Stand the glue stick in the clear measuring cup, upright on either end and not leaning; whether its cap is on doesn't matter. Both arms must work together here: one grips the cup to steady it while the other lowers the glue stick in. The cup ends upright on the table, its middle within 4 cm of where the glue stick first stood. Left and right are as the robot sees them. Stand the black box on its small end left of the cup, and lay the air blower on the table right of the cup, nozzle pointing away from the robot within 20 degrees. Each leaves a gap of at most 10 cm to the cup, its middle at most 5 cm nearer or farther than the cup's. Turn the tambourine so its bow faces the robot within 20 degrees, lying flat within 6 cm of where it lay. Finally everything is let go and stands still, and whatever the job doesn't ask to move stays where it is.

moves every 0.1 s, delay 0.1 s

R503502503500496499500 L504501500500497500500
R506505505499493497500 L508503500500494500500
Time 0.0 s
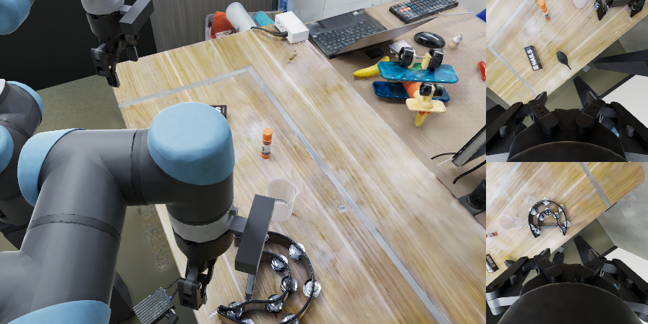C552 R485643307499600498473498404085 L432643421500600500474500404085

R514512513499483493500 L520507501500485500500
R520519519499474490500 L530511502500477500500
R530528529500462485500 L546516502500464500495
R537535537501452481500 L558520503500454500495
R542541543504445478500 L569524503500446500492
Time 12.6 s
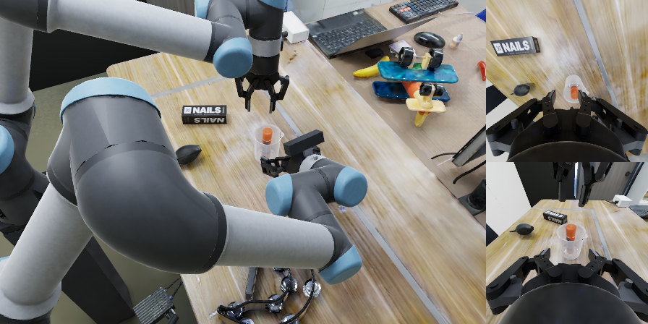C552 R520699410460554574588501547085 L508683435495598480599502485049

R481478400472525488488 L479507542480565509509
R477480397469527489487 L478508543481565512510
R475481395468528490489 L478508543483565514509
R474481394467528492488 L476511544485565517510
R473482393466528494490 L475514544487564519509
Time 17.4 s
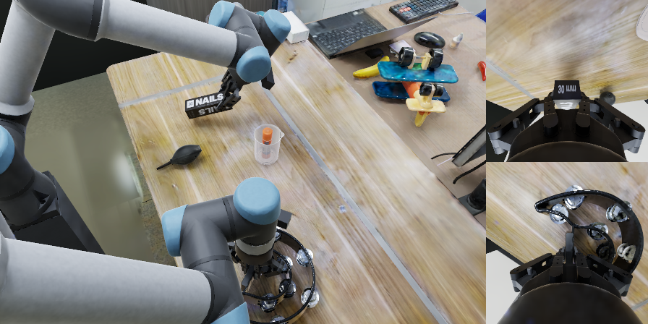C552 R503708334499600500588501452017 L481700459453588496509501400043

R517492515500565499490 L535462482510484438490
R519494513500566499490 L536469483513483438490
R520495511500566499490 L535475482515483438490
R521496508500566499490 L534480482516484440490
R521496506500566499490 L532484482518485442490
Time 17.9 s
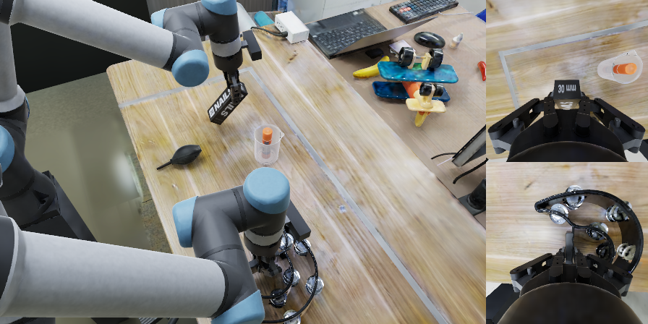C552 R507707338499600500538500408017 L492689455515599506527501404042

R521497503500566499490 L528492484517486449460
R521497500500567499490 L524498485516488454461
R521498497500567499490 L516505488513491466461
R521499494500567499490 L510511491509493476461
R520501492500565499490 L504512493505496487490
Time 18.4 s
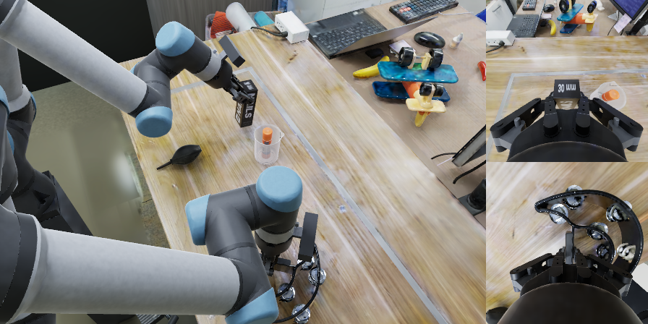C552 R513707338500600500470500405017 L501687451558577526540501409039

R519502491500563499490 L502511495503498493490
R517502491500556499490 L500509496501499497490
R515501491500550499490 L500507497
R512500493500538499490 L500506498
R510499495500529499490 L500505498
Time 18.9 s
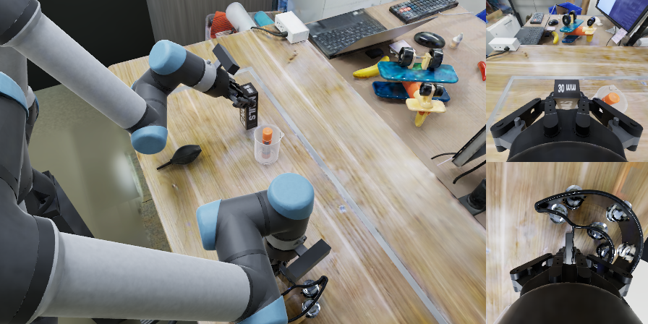C552 R517708335500600500420499440017 L501688451564570530543500410038

R507498497500518500490 L500505498
R506498499500511500490 L500504499
R505497500500506499490 L500502499
R504497500500503499490
R503497501
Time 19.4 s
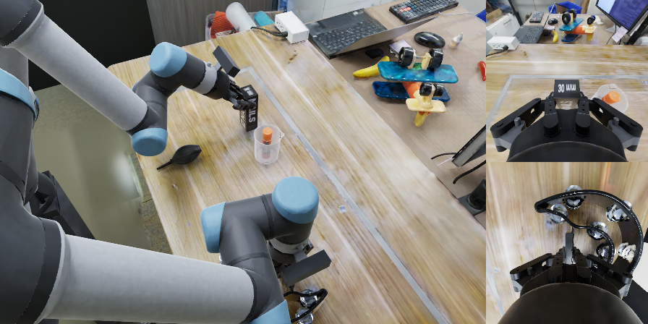C552 R518709334499600499410499456017 L502690450564571530543500410038

R503497501
R503497501
R502497501
R502498501
hold
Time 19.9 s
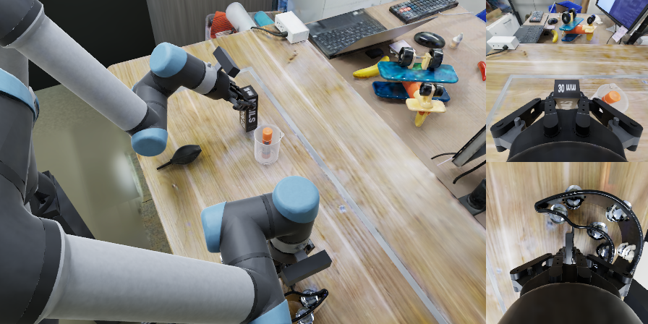C552 R519708334500600499409500457017 L501690450564571530543500410038

hold
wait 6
R499503499 L500503500
R499506499 L500506500
R499510499 L500510500
R499514499 L500514500
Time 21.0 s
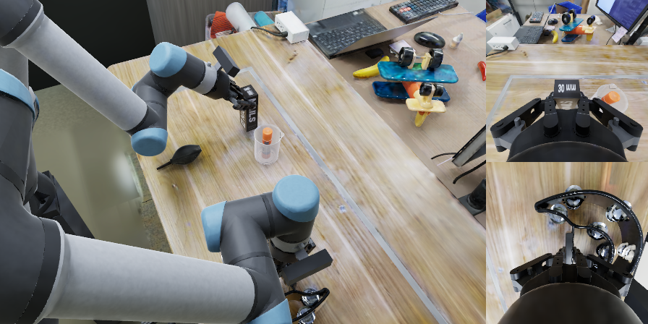C552 R520708334501600500410501457017 L502690450564571530543500410038

R498516499 L499515500
R498517499 L499516500
R497514499 L499513500
R497511499 L499510500
R497508499500500501530 L498507500500500501534
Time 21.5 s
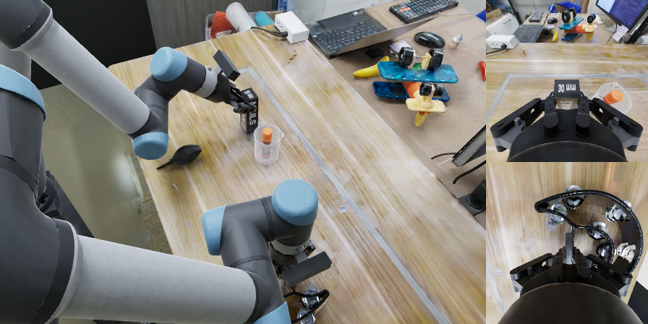C552 R520711334501600500410501457017 L502693450564570530543500410038

R497506499500500502530 L498505500500500501534
R497505499500500502530 L498504500500500501534
R497505499500500501530 L499503500500500501534
R498504499500500501525 L499502500500500500531
R499502499500500501510 L500501500500500500516
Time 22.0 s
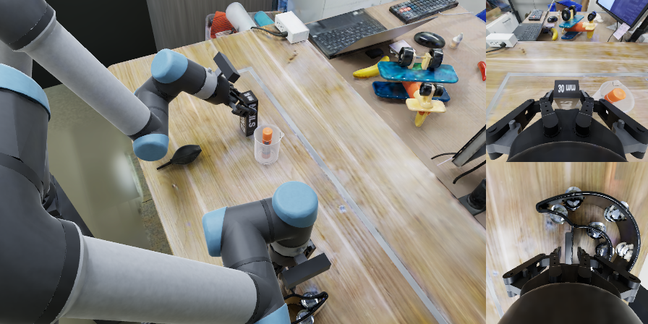C552 R520713334500600500410500457042 L501694450564571530543500410063

R499493499 L496495498
R500485500 L492490496
R500462499 L480476491
R501440498 L469463485
R499423482 L455459475498501505500
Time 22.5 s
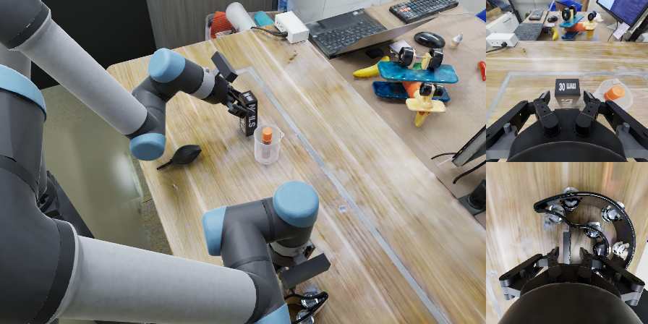C552 R519710334499600500410499457047 L499693449564571530543500410072

R495414467 L444459467495501510500
R491416448 L433470456490502521500
R487421433 L425481447486503530500
R486433431 L420490441483504537500
R486443434 L416496438482504541500
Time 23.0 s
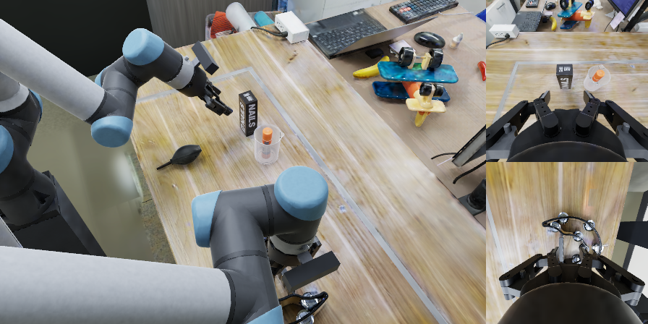C552 R517688323499600500410499457047 L483683439552582524542500409072

R488457447 L423507443482504541505
R490468460 L432515450483503540505
R493479474 L450525463486502534505
R496486485 L466532474489501528505
R498491492 L481530484492501520500
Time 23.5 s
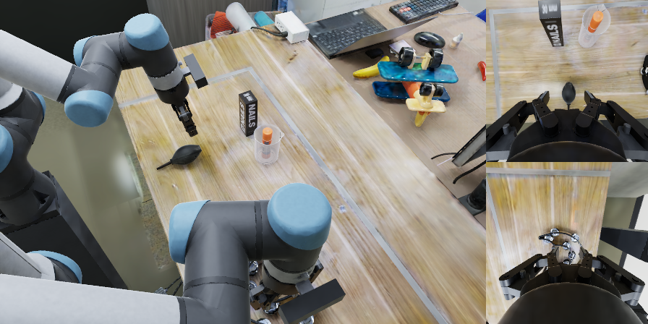C552 R513676307499600500410499457047 L460688422512599505538500407077

R499494496 L490526491494500514500
R499496498 L496517495496500508500
R500497499 L499510497498500504500
R500497500 L500504498
R500498500
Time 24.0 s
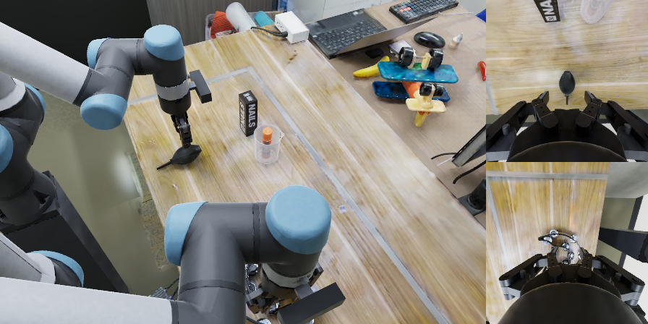C552 R513675306499600500410499457047 L457695420500600500538500407077

hold
L502499500
L502499500
L502499500
L501499500
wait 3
L500508500
L500516500
L500534500
L499550500
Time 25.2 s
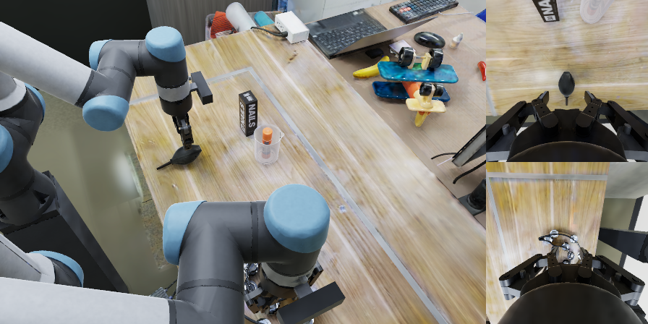C552 R513674306500600500410500457047 L458696420500600500537500407077

L499557500
L498559500
L497549500
L497538500
L497525500
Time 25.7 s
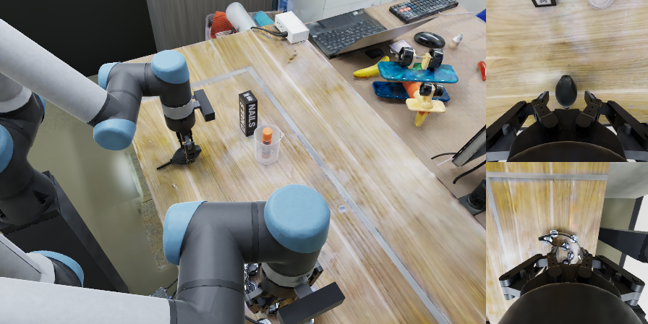C552 R513674306500600500410500457047 L458711420500600500537500407077

L497515500
L498508500500500501460
L498504500500500501460
L498503500500500501460
L498502500
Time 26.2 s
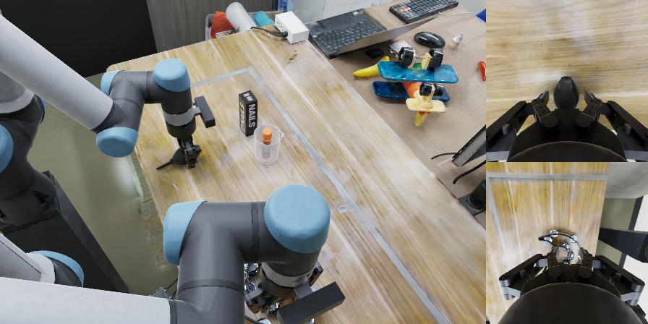C552 R513674306500600500410500457047 L458716420500600500537500407066

L498501500500500500460
L499501500500500500460
L499493500500500500460
L499486500500500500460
L503474497500494500460
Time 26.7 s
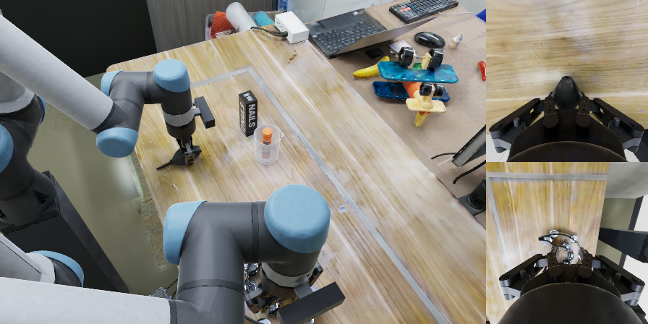C552 R513674306500600500410500457047 L457715420500600500537500407040

L508464495500488500490
L518463489500473499490
L527465483500460499490
L535471478500448499490
L540476475500441499490
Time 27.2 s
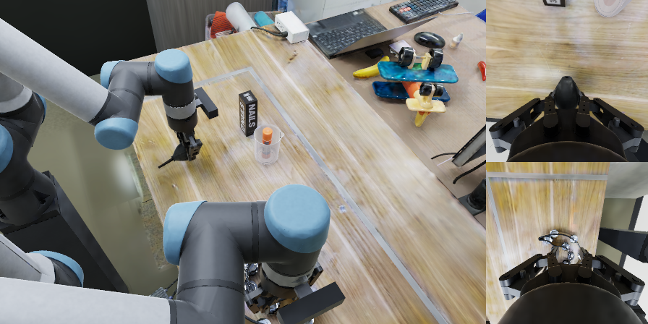C552 R513674306500600500410500457047 L460707418499600500554501416040

L543480473500436499490
L544482472500434499490
L544485472500433500490
L545486472500433500490
L545488473500433500490
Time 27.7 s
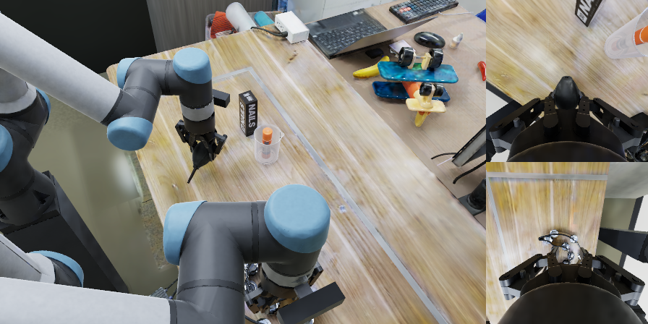C552 R513674306500600500410500457047 L473702411499600500594501467040

L546490474500433500490
L547492476500433499490
L547494477500432499490
L548496479500432499490
L548498480500432500490
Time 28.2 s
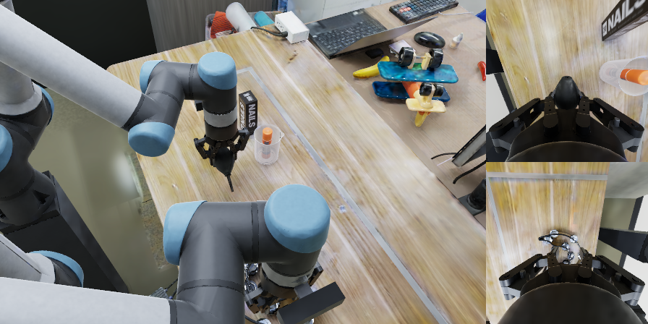C552 R513674306500600500410500457047 L486699404500600500593500536040

L549501482500432500490
L550502483500433500490
L550504484500433500490
L551506485500433500490
L551507486500433499490
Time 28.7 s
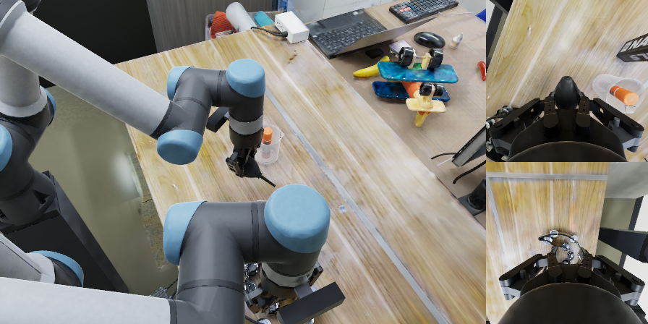C552 R513674306500600500410500457047 L500700399499600500548500588040

L551508487500433499490
L549509487500435499490
L548509488500437500490
L541515490500446500490
L535520491500455500490
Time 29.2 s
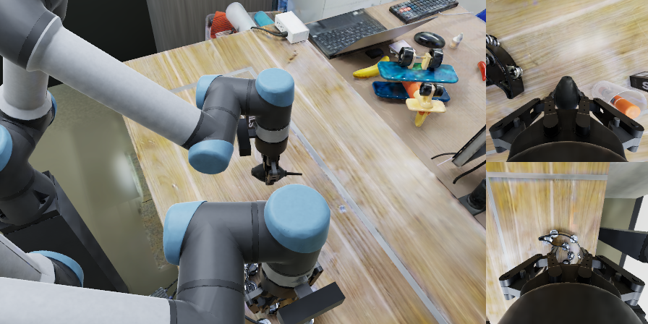C552 R513674306500600500410500457047 L515703395500600500481500598040

L524522493500469500490
L516522495500480500490
L510516497500489500490
L506510498500494499490
L504505498
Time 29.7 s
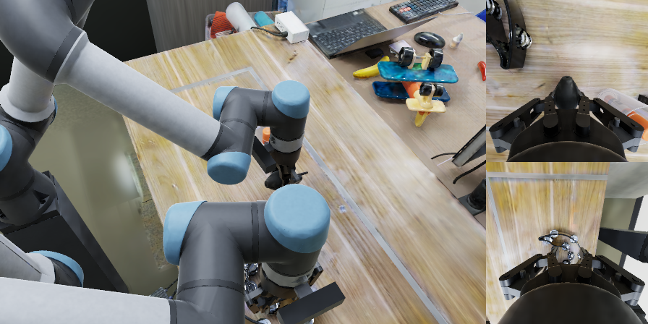C552 R513674306500600500410500457047 L521710394499600500450500587040

L503502498
L502500498
hold
hold
hold
